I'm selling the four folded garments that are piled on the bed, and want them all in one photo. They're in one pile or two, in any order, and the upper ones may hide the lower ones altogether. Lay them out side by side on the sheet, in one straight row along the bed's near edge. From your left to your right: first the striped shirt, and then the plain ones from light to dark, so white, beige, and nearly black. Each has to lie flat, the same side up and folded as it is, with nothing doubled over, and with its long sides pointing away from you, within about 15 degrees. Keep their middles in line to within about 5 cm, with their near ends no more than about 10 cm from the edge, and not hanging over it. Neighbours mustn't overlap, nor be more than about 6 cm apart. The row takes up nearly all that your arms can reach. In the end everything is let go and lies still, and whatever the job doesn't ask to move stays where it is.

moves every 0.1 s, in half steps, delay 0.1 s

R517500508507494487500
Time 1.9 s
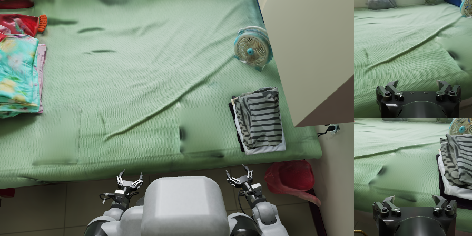C567 R567837326473558577595501532088e596749189 L441839323511558580599500486088e415762179

R535500514513488473500
R543504514515488469495
R543504516515488469495
R543506514515488469494
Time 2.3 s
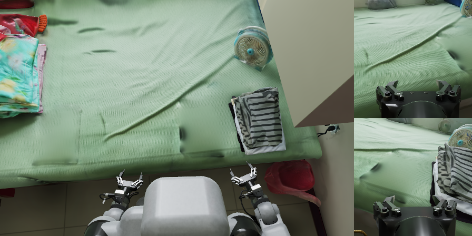C567 R574836329478555581590480538085e598749190 L441839323511558580599500486088e415762179

R543504516515486469500
R541506514515486469495
R543504516515488469500
R543506514515488469495
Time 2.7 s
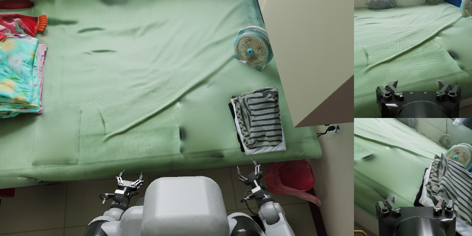C567 R582836332481549585578456543079e601749193 L441839323511558580599500486088e415762179

R543504516515488469500
R545506515513488469495
R543504516515488469500
R545504517515488469495
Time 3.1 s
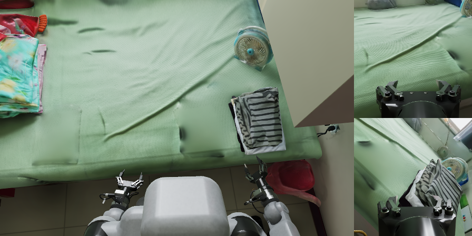C567 R590836336484543589562434543074e603750196 L441839323511558580599500486088e415762179

R545506515515486469500
R545504515515486469500
R545506515515488469500
R545506517515488469495
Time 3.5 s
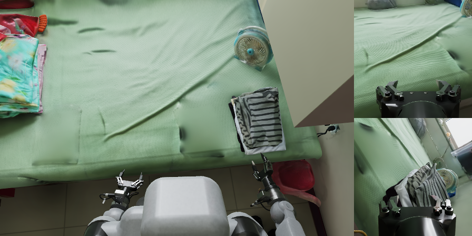C567 R599837339483536592540417539070e605752201 L441839323511558580599500486088e415762179

R547506517515488469495
R543504514513490471494
R535506512511492475500
R529504509508492481500
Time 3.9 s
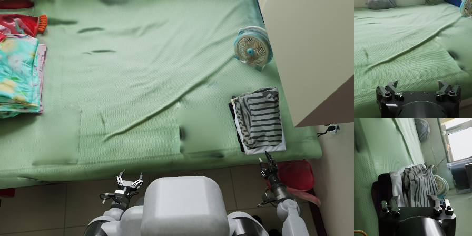C567 R607837343482529594518407532064e607755205 L441839323511558580599500486088e415762179

R519504506505496490500
R516502506505498492500
R512504503505496490500
R516502504505496488500
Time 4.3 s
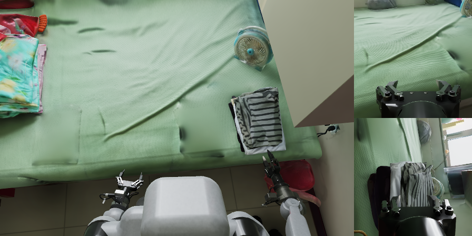C567 R610837344481526595508404528063e608756208 L441839323511558580599500486088e415762179

R516502506503496488500
R515502508505496488500
R516502506505496490500
R512504501
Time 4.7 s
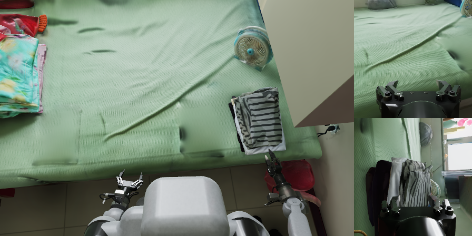C567 R613837345480524595500403525063e608757210 L441839323511558580599500486088e415762179

R504502500
hold
hold
R501516514502500500483
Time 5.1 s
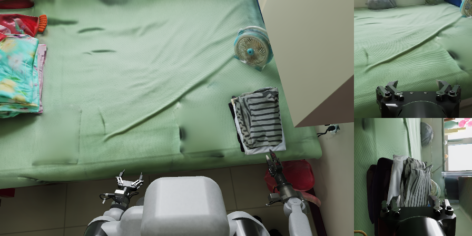C567 R614837345480524595499403524063e608758212 L441839323511558580599500486088e415762179

R503532524502500500483
R505542529502500500475
R507544527502500500483
R505532529500502500485
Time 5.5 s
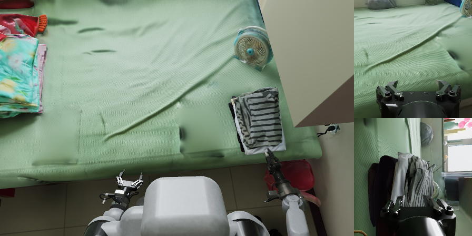C567 R614842349479523595498403523043e607762216 L441839323511558580599500486088e415762179

R505522529500502500493
R501510530
R499506528
R498502518498500500480
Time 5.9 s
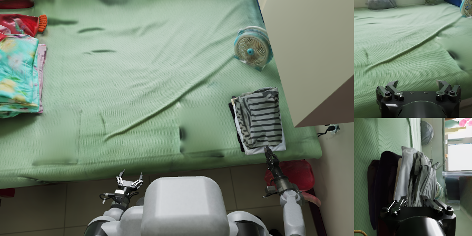C567 R615847356480522595498402522029e605768223 L441839323511558580599500486088e415762179

R499502508500500500480
R500500502500500500478
R500500502500500500483
R500500502500500500484
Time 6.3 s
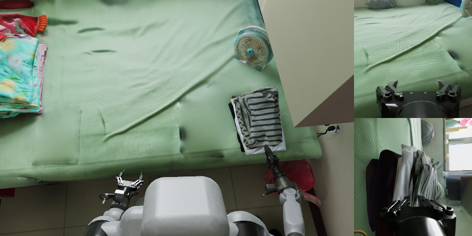C567 R614847358480522595498403523017e605769224 L441839323511558580599500486088e415762179

R500500500500500500484
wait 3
R500496484
R501492468
R503494450504500500490
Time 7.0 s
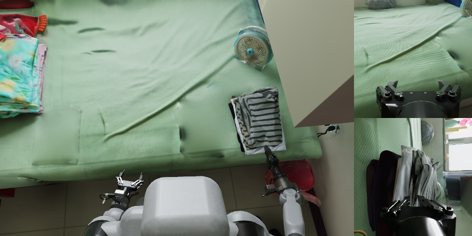C567 R614847356480522595498403523017e605768223 L441839323511558580599500486088e415762179

R505498448506500501490
R504506464
R503504470502502500490
R503502470504500500490
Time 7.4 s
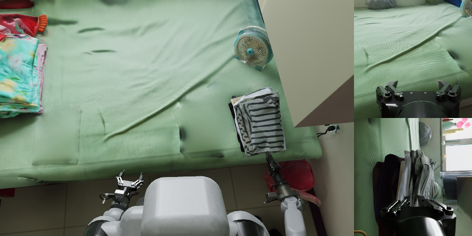C567 R615846348480519596499402520016e606766218 L441839323511558580599500486088e415762179

R501504468
R505502474502500500490
R502502482
R501504486500502500514
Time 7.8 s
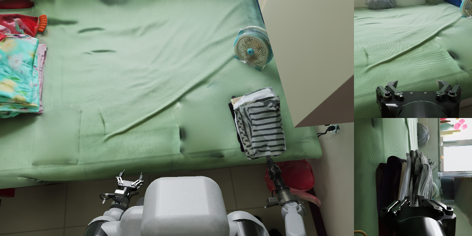C567 R615846343479517596499402518016e605765217 L441839323511558580599500486088e415762179

R501506486500500500507
R501504486500500500522
R503502486500500500517
R501500486500500500530
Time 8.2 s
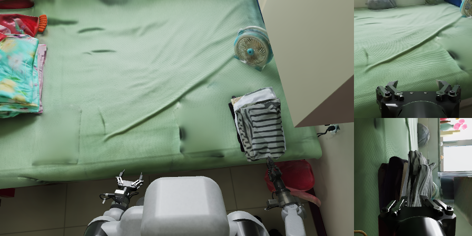C567 R615847341480517596499402517032e605765216 L441839323511558580599500486088e415762179

R501502486500500500521
R501500490500500500513
R500502496
R502502498
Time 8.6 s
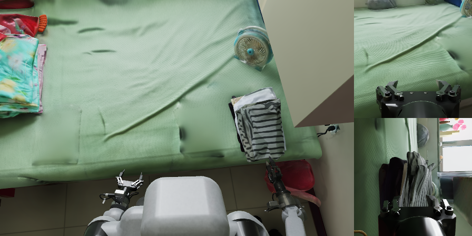C567 R615847339480517596499401517057e605764215 L441839323511558580599500486088e415762179

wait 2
R501506508
R500510518
R497510530
R496506536
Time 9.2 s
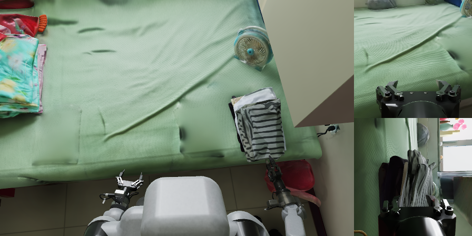C567 R616847341480517596499401517058e605765216 L441839323511558580599500486088e415762179

R498502538
R498502538
R498504522500502500482
R499504508500502500482
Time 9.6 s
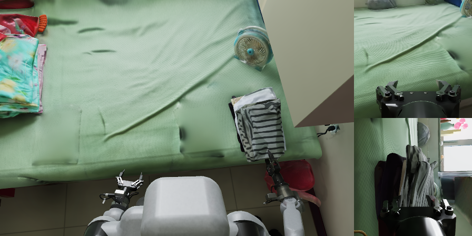C567 R615848348480517596498401517058e604768221 L441839323511558580599500486088e415762179

R498506500500500500470
R500502502500500500479
R500500502500500500465
R498504500498500500466
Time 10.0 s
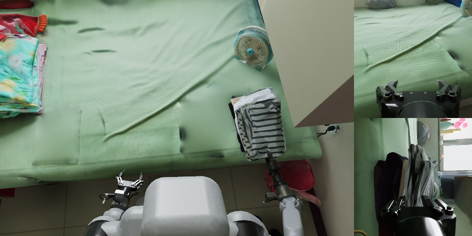C567 R615849349480517597499401517034e604769222 L441839323511558580599500486088e415762179

R498502500500500500467
R500502498500500500467
hold
hold
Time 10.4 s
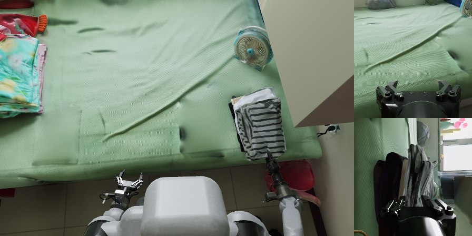C567 R615848349480517597499401517034e604768221 L441839323511558580599500486088e415762179

hold
R500482500
R500462502
R499438506
R497426510
R495418512502498500469
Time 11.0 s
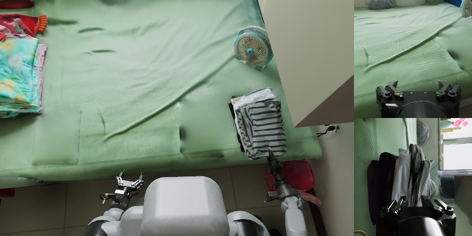C567 R616841350481518596499402518031e607764218 L441839323511558580599500486088e415762179

R495414512502498500471
R495444510502498500473
R493476505502498500474
R496496502500500500476
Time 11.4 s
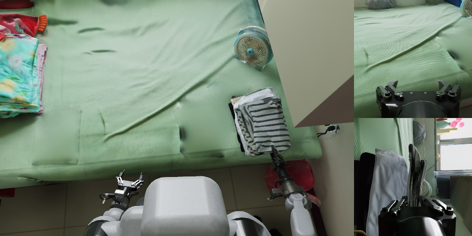C567 R616829351480518596499402518025e611756214 L441839323511558580599500486088e415762179

R498496502500500500476
R498496502502498500476
R498496500
hold
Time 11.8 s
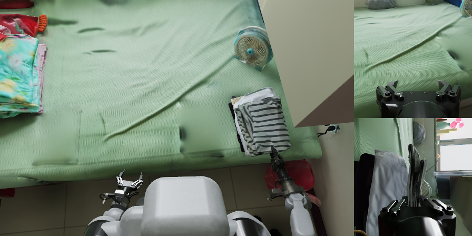C567 R615829351480517596499402517024e611756214 L441839323511558580599500486088e415762179

hold
hold
R479476506
R457456512504500500490
R442444514508500501490
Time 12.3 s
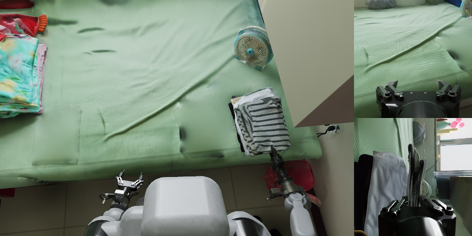C567 R613827352480518596498402518024e611755213 L441839323511558580599500486088e415762179

R461460510506500503490
R461464512506500503490 Le483498504
R452460515506500501490 Le481496504
R436452515508500503490
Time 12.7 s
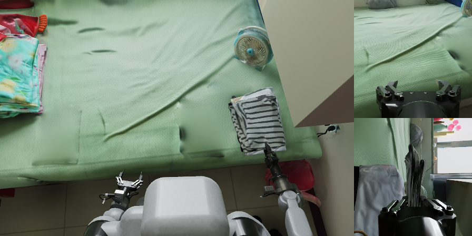C567 R604821354480515597498401515023e610754210 L441839323511559580599500486088e414762179

R459466512506500501490
R455478511
R442488514
R424484516
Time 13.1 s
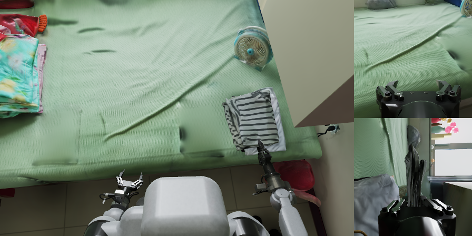C567 R594817356480514597498401514023e609754208 L441839323512559580599500486088e413762179

R452482515
R452486515
R442492516
R422490516
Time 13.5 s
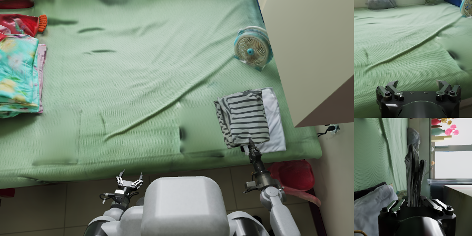C567 R582816358480514597498401514023e607758208 L441839323511559580599500486088e413762179

R452488513
R452488515
R442492518502500502490 Le490498503
R422490518 Le490498503
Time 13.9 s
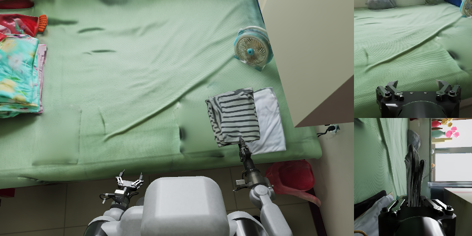C567 R571817360480514597498401514023e604762209 L441839323511559580599500486088e413762179

R452486513
R452488513
R442492518
R424492518502498502490
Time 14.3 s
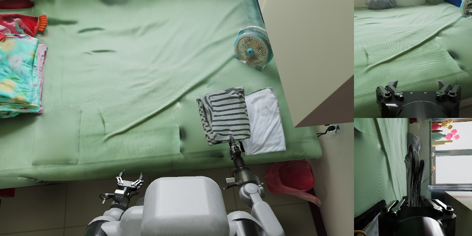C567 R559817362479515597498401514023e600767211 L441839323511559580599500486088e412762180

R454488513
R454492513
R442500516
R424502516
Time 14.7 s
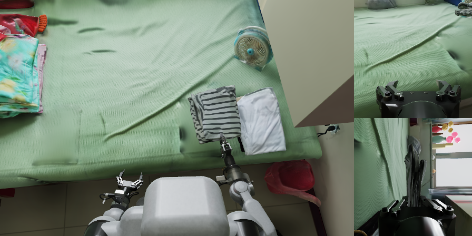C567 R548818364479515597498401515023e596772214 L441839323512559580599500486088e412762180

R456498514
R457502512
R446512515500500500490
R426516512
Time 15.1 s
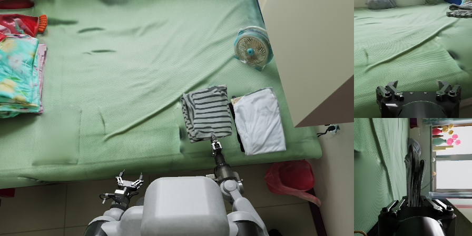C567 R537820366478515597498401515023e591778217 L441839323511559580599500486088e412762180

R459506512
R459510510500500500490
R448520513
R431524511498498502490
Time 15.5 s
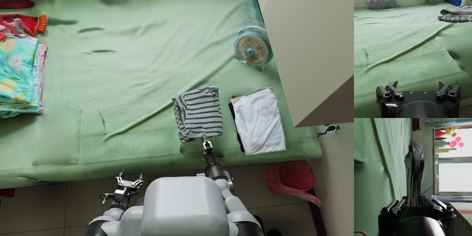C567 R526824368478516596498401516023e585783220 L441839323511559580599500486088e412762180

R459514510
R463516510
R451526511500502500490
R435536509
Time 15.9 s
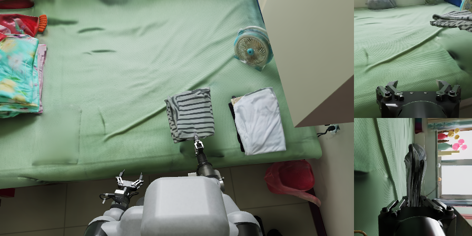C567 R516830369478518596498402518023e579787223 L441839323511559580599500486088e412762180

R461520508
R465520508500500500490
R453528511498500500490
R435534509
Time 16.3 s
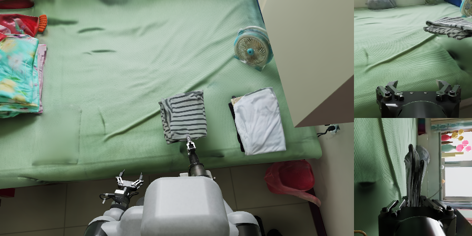C567 R507837370478520595498402520023e572791226 L441839323511559580599500486088e412762180

R461520508
R463522508500500500490e485510529
R453528511498500500490e478514536
R435534509
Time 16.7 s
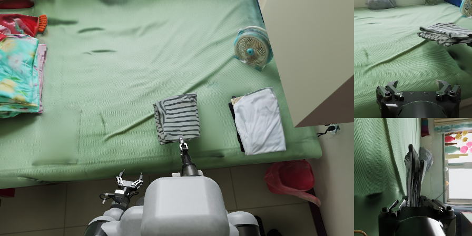C567 R497843371478522595498403522023e566794231 L441839323511559580599500486088e412762180

R459520508
R467528509498500500490
R463540510496500500490
R453546509e470510539
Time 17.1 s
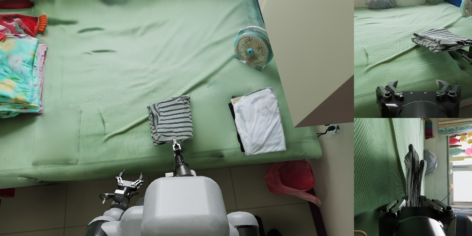C567 R489851372477524594498403525023e559796236 L441839323511559580599500486088e412762180

R473562505492500499490e482506540
R492578503488500497490
R500572500488500497490
R503566492490500499490
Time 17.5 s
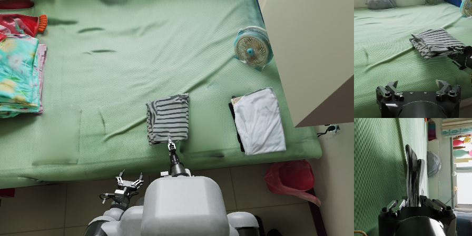C567 R483860374476527593497404527026e555798243 L441839323511559580599500486088e412762180

R505556494494502499474
R504538496494502499517e506500523
R506520499494502499517e518498520
R509504469498500498516
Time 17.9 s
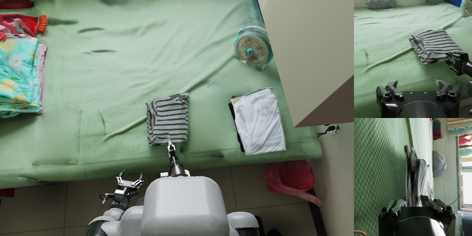C567 R483868373477530593497405530036e554798245 L441839323511559580599500486088e412762180

R504490444500498498508
R500496438
R519488450 L508504505499494488500
R537480454500500502500 L513508509500488478500
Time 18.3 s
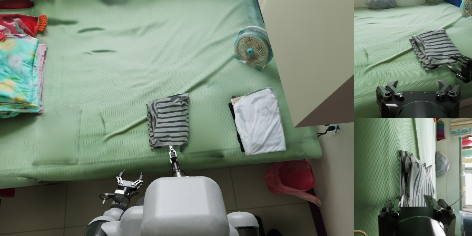C567 R485867363477532592496405531048e559797239 L441839323512558580599498486088e412762180

R540484460 L511510511500488480500
R545482472496498502500 L509510509500490482495
R558476482 L509508509500490480495e503510506
R570472485496500500500 L509510509500488480500e499510508
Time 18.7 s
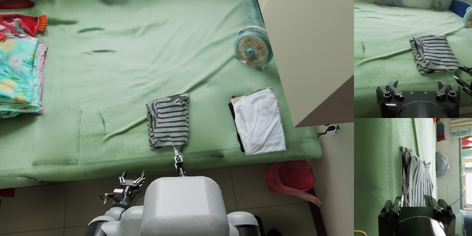C567 R494864356475533591496406533048e569793232 L444840325514556581598483494086e416765180

R544480486 L508508505499494488500
R541478488498498502500 L510508505499494486500
R554478483496498504500e542472466 L511508507500490482500
R572476483496498502500e546466463 L511510509500488480500e503512508
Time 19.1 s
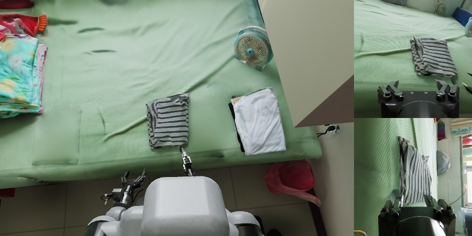C567 R505860353474536590496407536048e579789228 L446841326516554582596471500084e417767182

R546482487 L507508507501492486500e487506511
R547482489498500500500 L510510505499494488494
R554478483496498502500 L513510507500490482494
R570476483494498499500 L515508510500490480500
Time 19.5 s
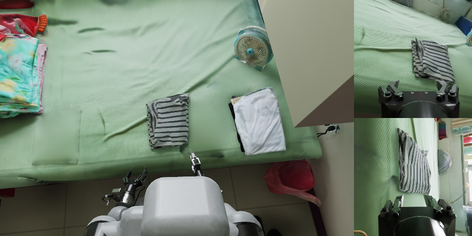C567 R516857350473538588496408538048e587783223 L448843328517552584591460507081e417768183

R546482487 L510508505499492486500e487506511
R544482486498498502500 L509508507499492486500e481506512
R556480484496498504500 L515510508500492482500
R572476485 L515510508500490480500
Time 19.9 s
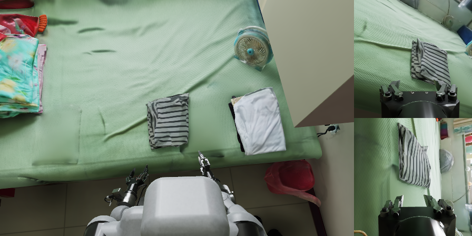C567 R527853346471541587496409541048e597775220 L450844330517550585585449513078e417770185

R545482489498500500500 L512508505499494486500
R546486487496498500500 L511508507499492486495e487508513
R558482486496498502500 L513508509500490482495e486510517
R572480487496498500500 L519512508500492480500
